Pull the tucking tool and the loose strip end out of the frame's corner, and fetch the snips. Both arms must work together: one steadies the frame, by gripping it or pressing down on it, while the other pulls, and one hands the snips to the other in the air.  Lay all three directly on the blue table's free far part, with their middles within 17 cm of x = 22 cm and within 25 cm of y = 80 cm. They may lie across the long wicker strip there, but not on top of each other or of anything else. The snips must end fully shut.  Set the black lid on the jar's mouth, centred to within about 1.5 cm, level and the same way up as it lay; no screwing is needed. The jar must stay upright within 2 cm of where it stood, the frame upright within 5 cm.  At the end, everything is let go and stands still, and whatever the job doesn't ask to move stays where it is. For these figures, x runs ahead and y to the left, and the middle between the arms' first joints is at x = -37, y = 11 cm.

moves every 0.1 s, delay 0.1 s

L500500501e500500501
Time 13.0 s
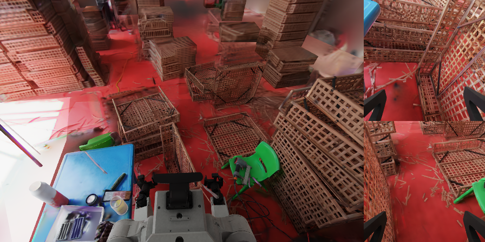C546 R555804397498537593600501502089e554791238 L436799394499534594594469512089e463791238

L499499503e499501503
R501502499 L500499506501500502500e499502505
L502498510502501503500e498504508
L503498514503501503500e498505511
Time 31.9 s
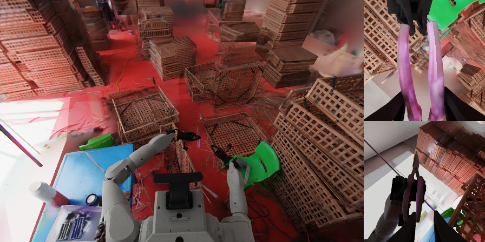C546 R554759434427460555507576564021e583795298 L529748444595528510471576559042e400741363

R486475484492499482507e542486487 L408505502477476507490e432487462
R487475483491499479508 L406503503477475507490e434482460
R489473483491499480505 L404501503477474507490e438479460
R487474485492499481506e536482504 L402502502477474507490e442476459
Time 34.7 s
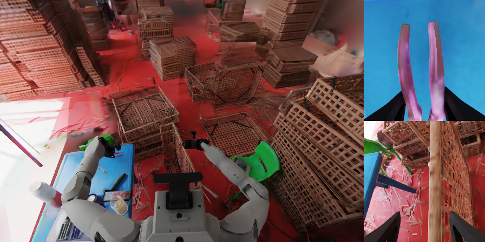C546 R504771446440564548580551532057e608762343 L355805441519598506514503401042e360731333

R499503498e514482506 L502521498
R505495503 L499511498
R506491507 L497503499
R497501499 L497500498
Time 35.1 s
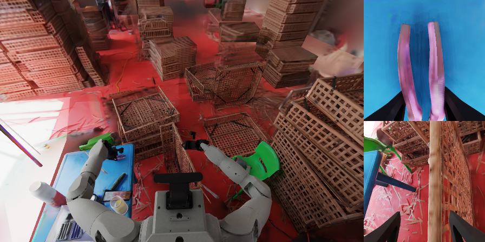C546 R504771446440564548580551532057e611759344 L358813441519598504512502401042e363734334

R496507495 L498501499
R497507495 L497501499
L497501498
R500498501 L498501498
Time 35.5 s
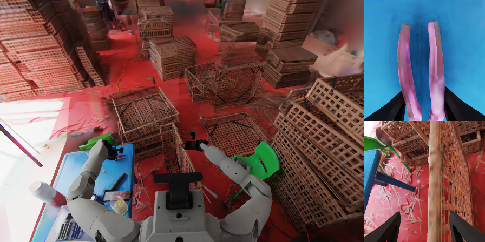C546 R504773445441565547580550532057e611758344 L358813441519598504512502401042e363734334

L497501498
L498500499
hold
hold
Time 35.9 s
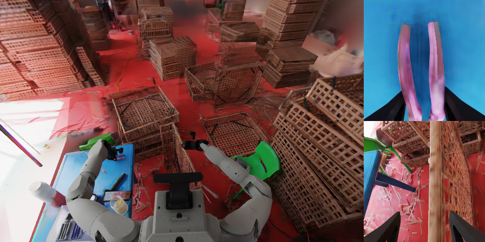C546 R503773445440565548580551532057e611758344 L357813441519598504512502401042e363734334

hold
L500503500
L500506500
L501505500
L501506501
L503508501
L504506501
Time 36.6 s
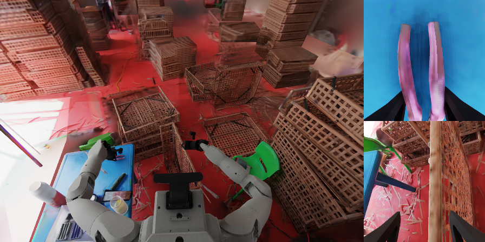C546 R503773445440565548580551532057e611758344 L356814441519598505512503401042e363734334

L504507501
L503508501
L500500500
hold
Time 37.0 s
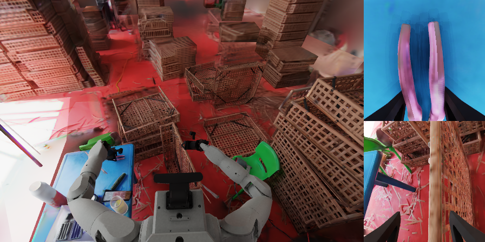C546 R503773445440565548580551532057e611758344 L356815441520598504512502401042e363735335

hold
L499502500
L499502500500500500527
L500502500500500500527
L501502500500500500524
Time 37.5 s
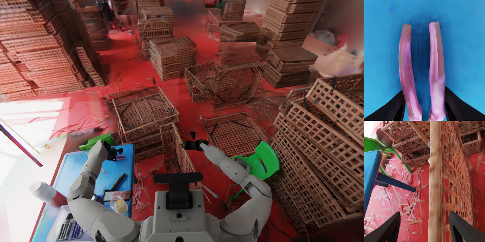C546 R503773445440565548580551532057e611758344 L356815441519598506512503401052e363735335

L502502496498500500506
L501502497
L501502498
L500502498
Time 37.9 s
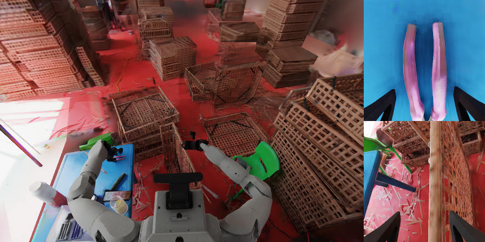C546 R503773445440565548580551532057e611758344 L356815441519598506512504401066e363735335

L500501498
hold
hold
hold
hold
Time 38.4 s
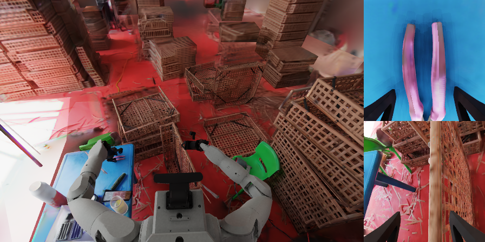C546 R503773445440565548580551532057e611758344 L356815441519598506512503401066e363735334

R498504505 L498490499
R497509509 L496480499
R497513513 L496460499501501500500
R493512512 L496444500
R492510512e495495510 L519443495503503497500
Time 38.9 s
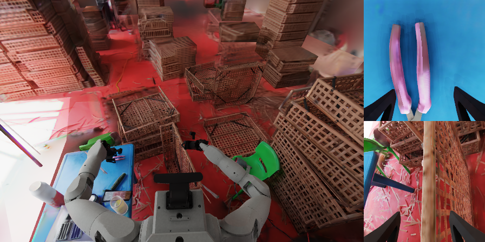C546 R503777448441565547580551531057e610758345 L356810437519598500511498401067e361732332

R494509513e496493511 L541452489502506495500
R498505512 L558465482501509494500
R500501512 L563475479500510494500
R498500506 L564475478500510494500
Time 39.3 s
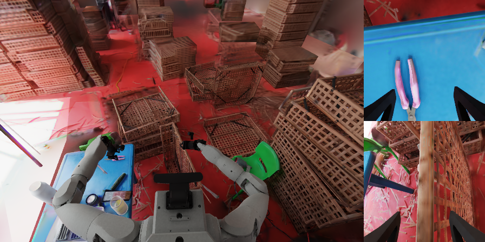C546 R501781452440565547580551531057e607758348 L373793432525597499502499400067e354726325

R498499503 L561473480500509495500
R499499501500500500460e504492504 L558471481501508494500
R500499501500500500460e505491504 L560471481501508494500
R501496502501500500460 L561471480501509494500
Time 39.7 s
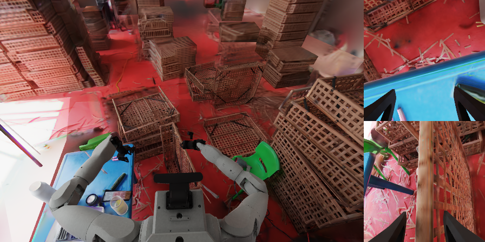C546 R499783452440565547580551531033e607757349 L398785423532594493489496401067e352725322

R504495504501501500478 L562473480501509494500
R501495503501501501482 L563473480501509494500
R500496502501501501482 L565474480500510493500
R500496502501501501482 L567476479500511493500
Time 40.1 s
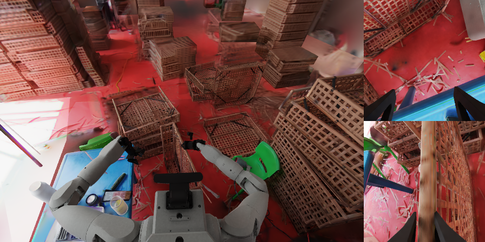C546 R500783452441566546580550531019e607756350 L422777413538592487477495403067e353726323

R500496502e505492504 L567476480501510493500
R500496502e505491504 L567477478501511492496
R500496502 L567478477500511492500
R500497502 L567480477500511492494
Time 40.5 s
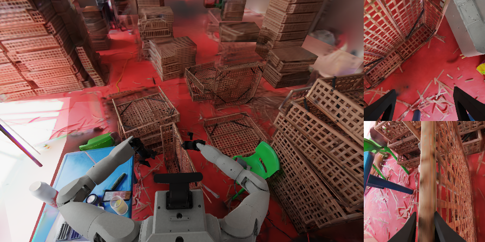C546 R500783452441565547581550531019e608754350 L448770403544588479463496407064e358729330

R499498501 L568481476500512492500
R500498501 L568482475500512492495e524505529
R500498501 L568482474500512492500e527505530
R499498501 L567482475500512491494
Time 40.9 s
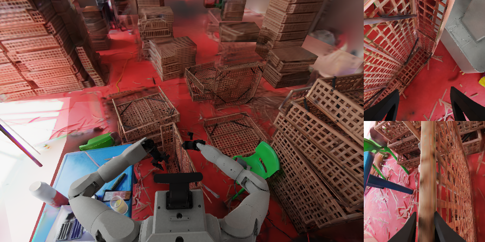C546 R500783452441565547581551531019e609754350 L473766393548582469448497414058e366733339

R499498501 L568482475501512491495
R499498501e503494503 L569486473500512491493
Re503493503 L569486471499513491495
R500497501 L568487471499513491493
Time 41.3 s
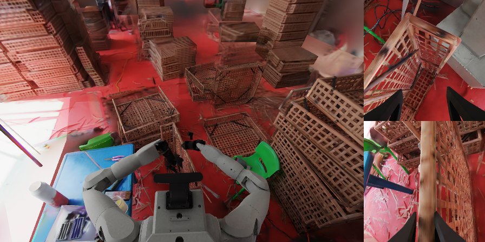C546 R500783452441566547581550531019e609753351 L499761383550577460435503424049e380738350

R501498501 L568487471499512491500e549509528
L561488474499511491495e545506524
L553490478500510493500
L539497484501505495500
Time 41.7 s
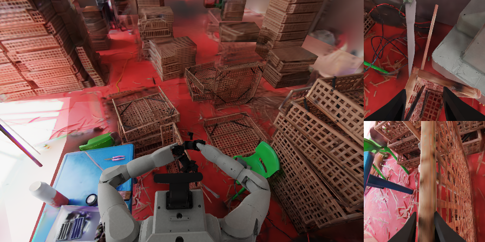C546 R500783452441565547581550531019e609753351 L523759370549570449424507436042e396744360

L529507485501502496500
L516510489
L510509492
L506501499
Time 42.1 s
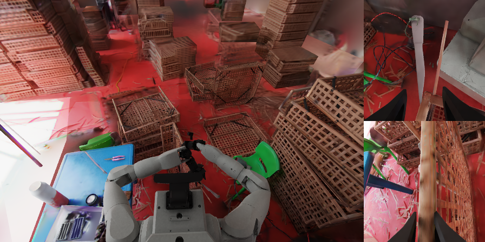C546 R500783452441565547581551531019e609753351 L532762365550569447422509439041e404747362

L504496502
L503494503
L503494504
L503495504
L503495504
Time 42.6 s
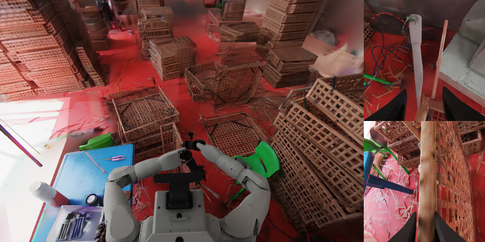C546 R500783452441565547581551531019e610753351 L533764364550568447422509439041e404748362

L502495503
L501497502
hold
hold
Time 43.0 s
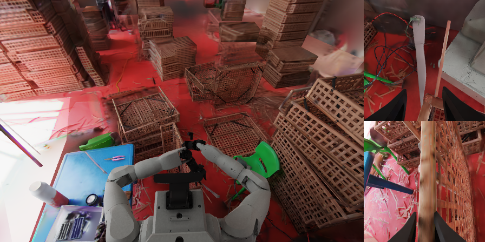C546 R500783452441565547581551531019e610753351 L534763365551569448422510438041e405748362

hold
L507505494
L513510488
L521516481
L524522475499502501500
L521521477
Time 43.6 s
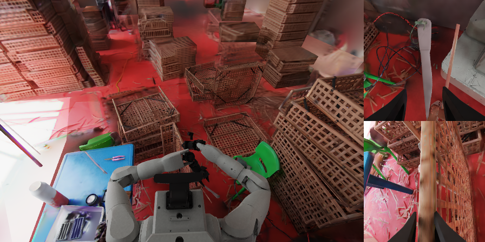C546 R500783452441565547581551531019e610753351 L539766361551569449422512438041e408750362

L517517481
L510513489
L505511494
L502507497500499501460
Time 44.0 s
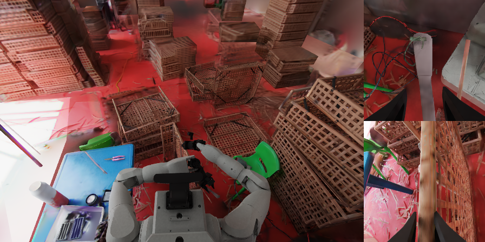C546 R500783452441565547581551531019e610753351 L546771354550568447421512440041e414754362

L500504499500499501460
L500502499500500500475
L500502500500500500485
L500501500500500500485
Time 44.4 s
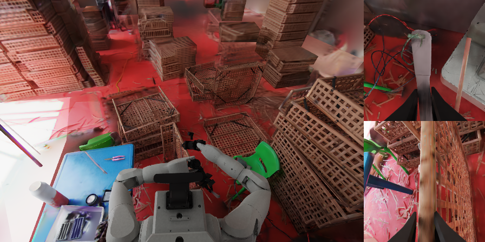C546 R500783453441565547581551531019e610752351 L546773354550569448422511439016e414754361

L500501500500500500485
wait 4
L503498495
L507496490
L510493486
L511492483
R497500499 L512490478
R496500499 L513487474498503498490
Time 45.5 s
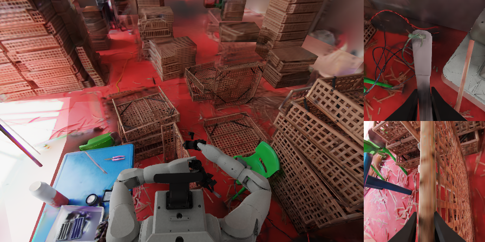C546 R502783453442566548581550530019e610752351 L548772354551571451423511437016e416755362

R496500499 L509482477498503499490
R496500499 L502479489
R496500499 L495476497
R496500499 L492473504
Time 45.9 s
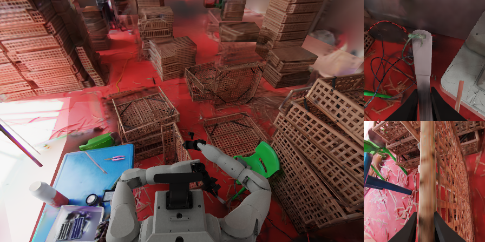C546 R501783453442566548581550530019e610752351 L552767345550568447422511439016e420755363

R496500499 L492479504
R497500499 L493486504
R496500499 L495493501
R496500499 L497496500
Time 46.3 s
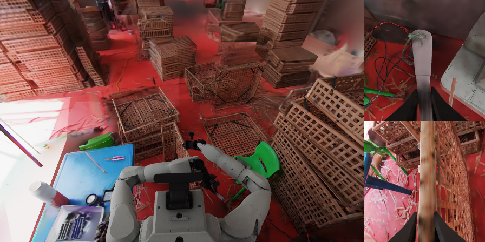C546 R501783453442566548581550530019e610752351 L550759346551569448422512439016e419752365

R497500499 L498498500
R497500499 L498498500
R496500499 L498498501
R496500499 L498498500
R497500499
R497500499
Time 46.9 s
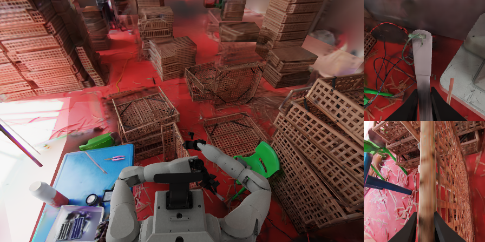C546 R501783453442566548581550530019e610752351 L550759346550569448422511439015e418752365

R496500499
R496500499
R497500499
R496500499 L491499505500498501490
R496501499 L482499510500497501490
R497500499 L466499520501494502490
R497500499 L455499527501492503490
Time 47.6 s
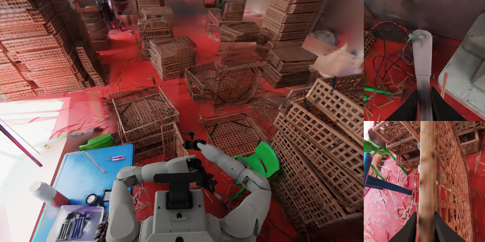C546 R501783453442566548581550530019e610752351 L545758348551569449423510437015e413751363

R496500499 L446498531501491504490
R497500499 L463500523501494503490
R496500499 L462500522501494503490
R497500499 L475498513500496502490
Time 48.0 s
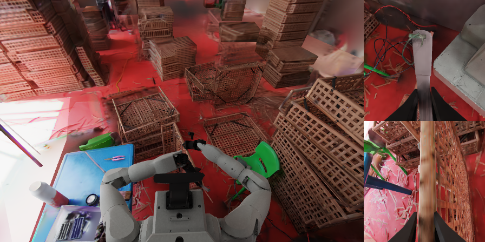C546 R501783453442566548581550530019e610752351 L527757358553572455430507429015e396746358

R497500499 L464498519500495502490
R496500499 L473499516501496502490
R496501499 L463499522501494503490
R497500499 L473499516501495502490e479496487
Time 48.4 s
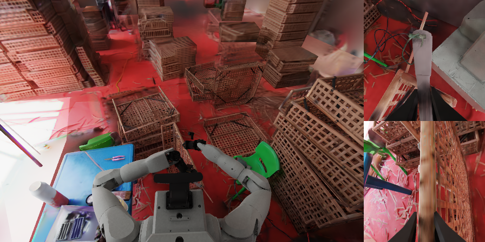C546 R501783453442566548581550530019e610752351 L515757363553573458434505425015e386743353

R497500499 L462497521501494502490e471492481
R496500499 L449499528501492503490
R496500499 L438501531500490504490
R496500499 L433501537501488505490
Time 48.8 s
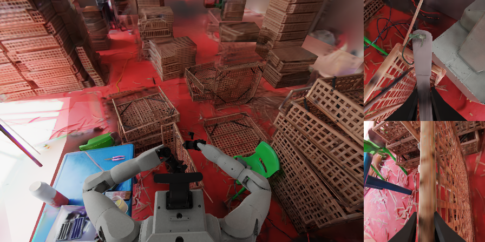C546 R501783453442566548581550530019e610752351 L500755371554575463440504420015e375738346

R497500499 L434504535501489505490
R497500499 L435506533501490505490
R496500499 L436508531500490504490
R496500499 L436509532501489504490
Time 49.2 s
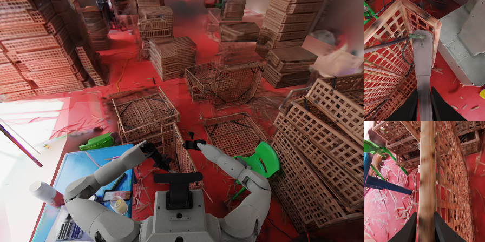C546 R501783453442566548581550530019e610752351 L474756383554579472452502412015e361730333

R497500499 L435513530501489505490
R497500499 L435516528500490505490
R496500499 L436518527500490504490
R496500499 L436520527501490504490
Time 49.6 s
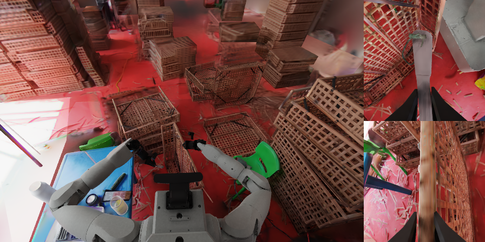C546 R501783453442566548581550530019e610752351 L449760394553582479464499407015e352724322

R497500499 L436523525501490505490
R497500499 L437525524501490505490
R497500499 L438528523501490504490
R496500499 L439530521500490504490
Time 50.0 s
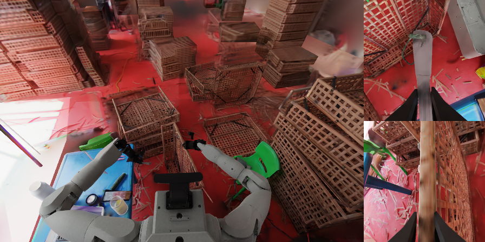C546 R501783453442566548581550530019e610752351 L424768404550585488478499403015e348721314

R496500499 L439532520500490504490
R497500499 L440532520500490504490
R497500499 L440532520500491504490
R496500499 L439532520500491504490
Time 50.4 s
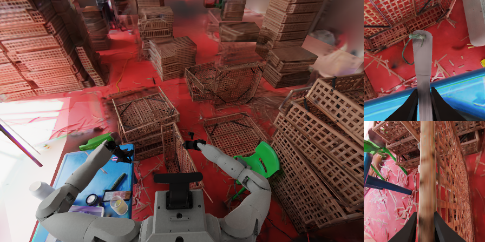C546 R501783453442566548581550530019e610752351 L400780412547588495491499400015e346721311

R496500499 L440532520501491504490
R497500499 L442532520501491504490
R497500499 L448533519500492504490
R496500499 L453533518500492503490
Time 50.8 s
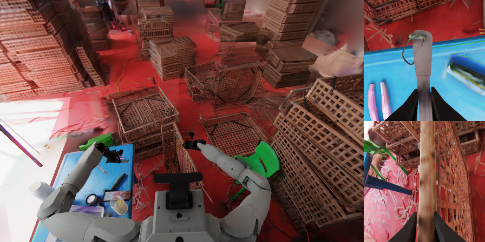C546 R501783453442566548581550530019e610752351 L374791419542591502505500400015e347723311

R496500499 L470535513500495502490
R497500499 L484538508500497501490
R497500499 L496538503
R496500499 L504535501
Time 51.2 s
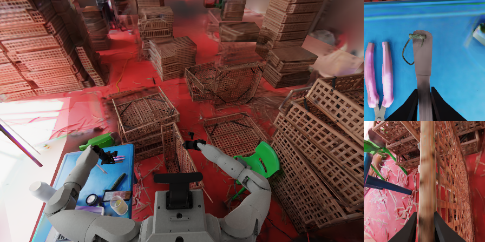C546 R501783453442566548581550530019e610752351 L361804423538592505514500401015e350727315

R496500499 L506527500
R497500499 L504519500
R497500499 L501511500500501500526
R497500499 L500505500500501500526
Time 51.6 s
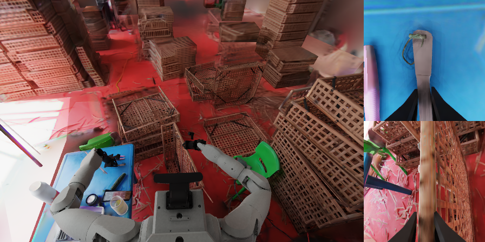C546 R501783453442566548581550530019e610752351 L363814423539592504512499401017e352732317

R496500499 L501502500500501500521
R496500499
R496500499
R497500499
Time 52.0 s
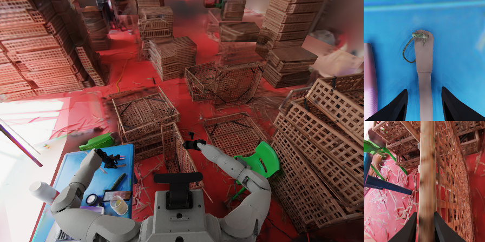C546 R501783453442566548581550530019e610752351 L363814423539592504512499401039e353732318

R497500499
R497500499
R497500499
R497500499
R497500499
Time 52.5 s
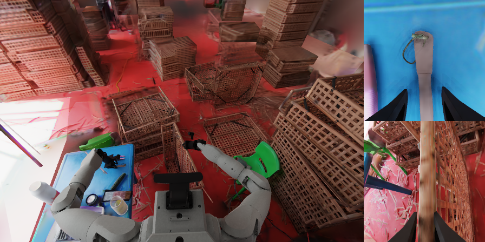C546 R501783453442566548581550530019e610752351 L363814423539592504512499401039e353732318

R497500499
R497500499
R497500499
R497500499
R497500499 L496491500
R497500499 L492481500
R496500499 L488463498
R497500499 L484450496501500500500
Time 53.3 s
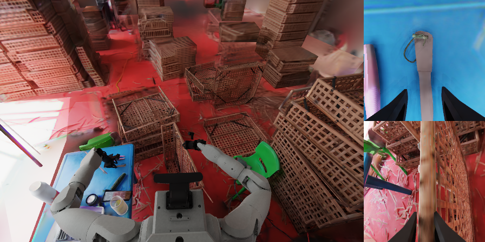C546 R501783453442566548581550530019e610752351 L362811423539592503511498401039e352730317

R497500499 L508448492501504499500
R496500499 L533453488501507498500
R497501499 L554463482501510496500
R497500499 L562470481501512495500
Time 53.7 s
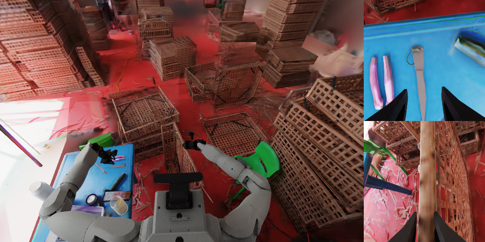C546 R501783453442566548581550530019e610752351 L368791420541591502504501400039e347723312

R497500499 L559473480500511496500
R496500499 L556471481500510497500
R496500499 L556470481500510497500
R497500499 L557467483501510496500
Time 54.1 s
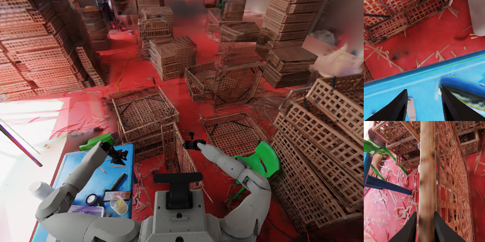C546 R501783453442566548581550530019e610752351 L393782412546588494488500401039e346721310

R497500499 L558469483501511496500
R496500499 L559472481500511496500
R497500499 L562474481500511496500
R497500499 L565476480501512495500
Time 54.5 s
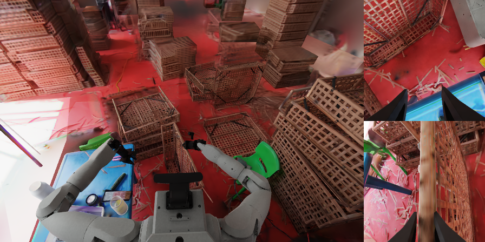C546 R501783453442566548581550530019e610752351 L416771406549586488473502404039e347720313

R497500499 L564478478501512495500
R496500499 L564480477500512495500
R496500499 L564483476500513496500
R497500499 L565484475501513495500
